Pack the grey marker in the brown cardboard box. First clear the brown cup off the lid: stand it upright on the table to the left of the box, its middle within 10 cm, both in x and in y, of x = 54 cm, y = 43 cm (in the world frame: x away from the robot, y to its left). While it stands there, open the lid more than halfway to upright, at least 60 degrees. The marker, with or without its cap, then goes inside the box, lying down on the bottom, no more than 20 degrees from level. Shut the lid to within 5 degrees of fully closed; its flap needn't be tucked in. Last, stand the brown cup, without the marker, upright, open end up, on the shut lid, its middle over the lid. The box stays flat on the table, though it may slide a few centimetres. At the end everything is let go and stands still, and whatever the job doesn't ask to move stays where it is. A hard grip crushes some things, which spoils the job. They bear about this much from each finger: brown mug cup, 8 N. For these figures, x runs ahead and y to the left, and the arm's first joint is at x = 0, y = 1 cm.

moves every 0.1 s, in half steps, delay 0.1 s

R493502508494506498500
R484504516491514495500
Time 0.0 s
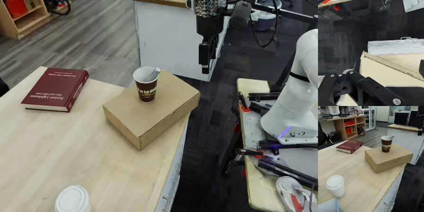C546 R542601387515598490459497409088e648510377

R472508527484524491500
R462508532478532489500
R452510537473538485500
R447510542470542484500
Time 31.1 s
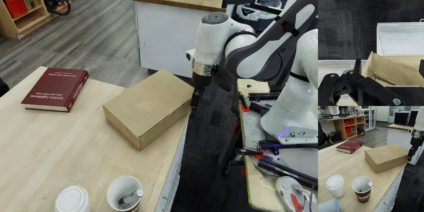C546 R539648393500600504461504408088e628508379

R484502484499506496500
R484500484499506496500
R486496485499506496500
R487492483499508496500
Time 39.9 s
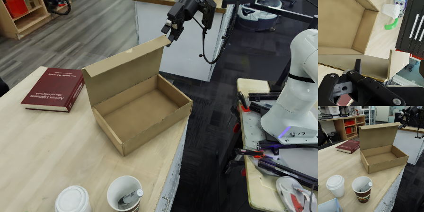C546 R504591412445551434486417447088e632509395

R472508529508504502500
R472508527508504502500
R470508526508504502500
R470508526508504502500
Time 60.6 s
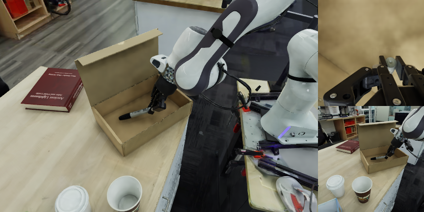C546 R492648384457590495510500400020e596514378

R459522489e452522512
R462518488e458520514
R464522488
R466526489
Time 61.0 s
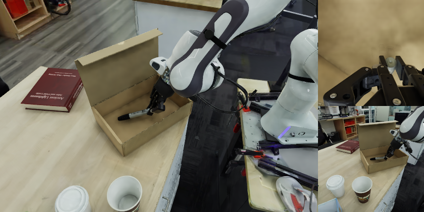C546 R491650384456590496510501401020e593515379

R466528487
R466524487
R466520487
R466516487
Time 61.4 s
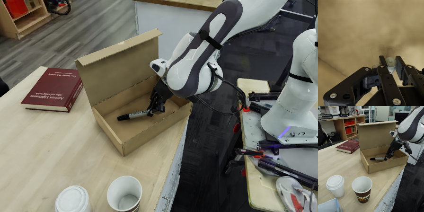C546 R491652384456590496511501401020e591516380

R466512487
R467510485
R467510485
R471510486
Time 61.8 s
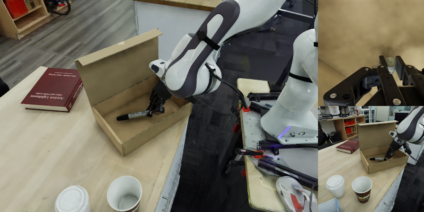C546 R490653384456590496511501401020e590517380

R478506491
R487502496
R494498498
R500496500
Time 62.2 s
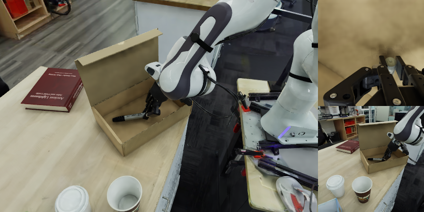C546 R486655383456589495512500401020e586518381

R504494501
R506494500
R506494500
R504494501
R504494501
R504494501
R504494501
R504494501
R504494501
R506496500
R506496500
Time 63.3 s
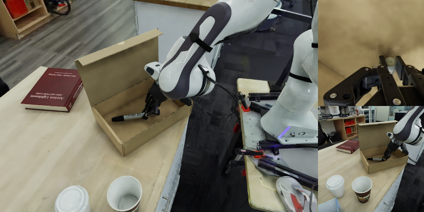C546 R486654383455589495512500401020e586518381

R504498499
hold
hold
hold
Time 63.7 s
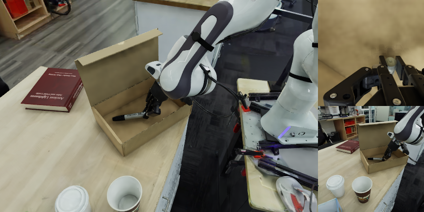C546 R487654383455589495512500401020e587518381

hold
R499502497500500500540
R498502499500500500540
R498502499500500500539
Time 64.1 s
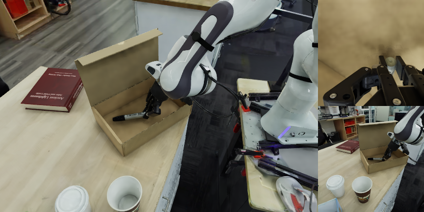C546 R487654383455589495512500401026e587518381

R499502497500500500529
R498502499500500500520
R498502499500500500510
hold
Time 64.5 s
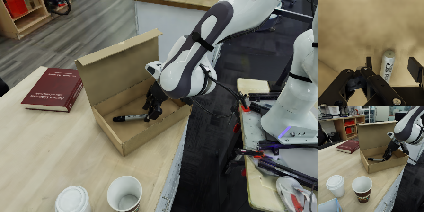C546 R487654383455589495512500401060e587518380

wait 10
R508480501
R516456501
R529424501498502499500
R547398496
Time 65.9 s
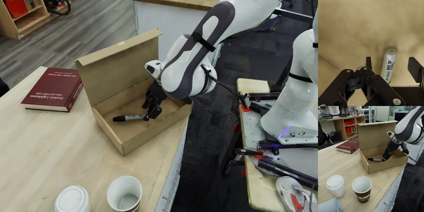C546 R486652384455589496512502401060e589517380

R566388498489508496500
R582386501483512494500
R586402513473520491500
R585418523467524491500
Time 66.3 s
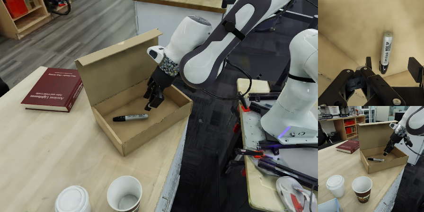C546 R489638385455589494509498400060e604511381

R582436533463530490500
R576448537459534489500
R572454538456536488500
R566456536453536489500
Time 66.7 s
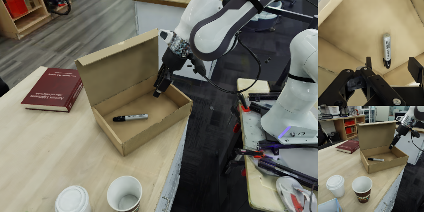C546 R498628391457589486494482402060e619508384

R564456536453538489500
R563456533453538489500
R562456530453538489500
R562454530453538489500
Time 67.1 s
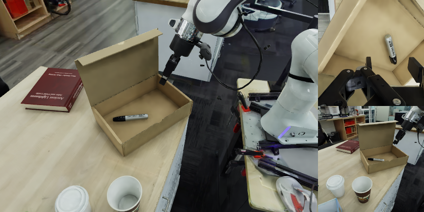C546 R505623399458587475476462411060e628508386

R560454530453538489500
R560454530451540488500
R560456530451540490500
R557456531451540490500
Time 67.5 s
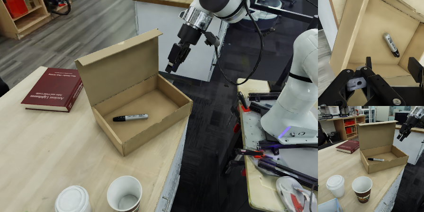C546 R512617406456583464458446427060e636508387

R555456531451538490500e551508491
R551456531451538488500
R536458533451538488500
R522458535451538488500
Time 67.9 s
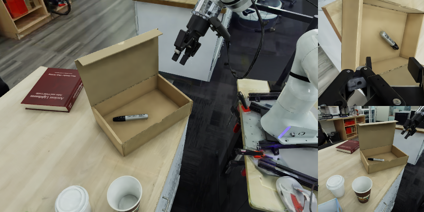C546 R519611413452576456444434449060e641509387

R500460538451538488500
R484462543452538486500
R468468548452538486500
R458476552452538485500
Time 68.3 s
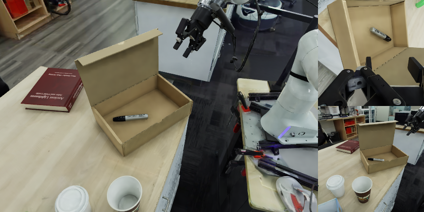C546 R519605419445566450435428476060e641509387

R453482554451536484500
R454486552455534483500
R463490543463526486500
R467492536468522488500
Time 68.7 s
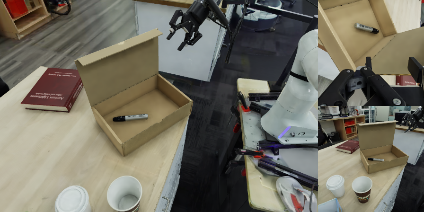C546 R513601426438558447430428503060e634508390

R472492529470518488500
R477490526472516489500
R480490523476514490500
R486494517480512491500
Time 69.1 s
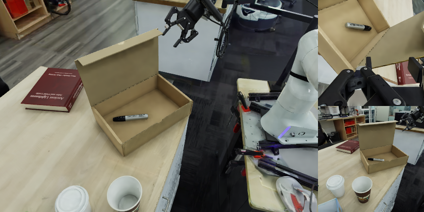C546 R509600431435554447429432516060e628508392

R489494513482510492500
R490494511481510494500
R489492513481510494500
R489492513481510494500
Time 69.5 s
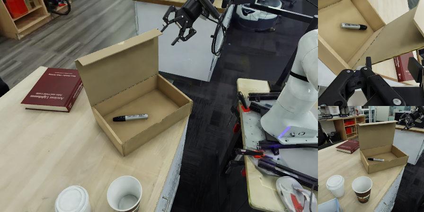C546 R507599433433552447429434523060e626508393

R490494511482508492500
R494496506485506493500
R497498503487504494500
R499498502489504494500
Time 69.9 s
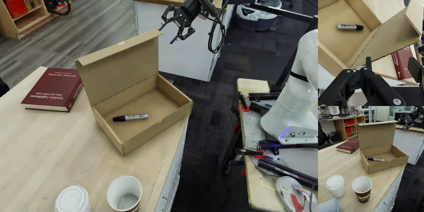C546 R506599435432551447429435528060e624508394

R500498500489502494500
R502498501491502495500
R502500501493502496500
R500500500
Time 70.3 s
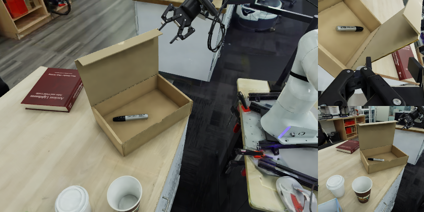C546 R506598435432550446429437531060e624508394

hold
hold
hold
hold
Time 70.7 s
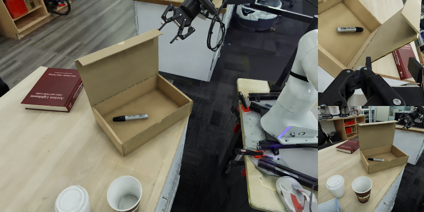C546 R506598435433550446428438532060e623508394

hold
hold
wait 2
R485500489
R469500477498500499500
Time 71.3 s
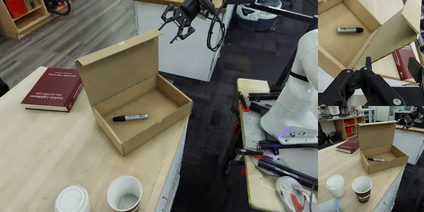C546 R506598435433550445428438532060e623508394

R449500462
R433502453496502499500
R442508452501500498500
R457510452504498499500
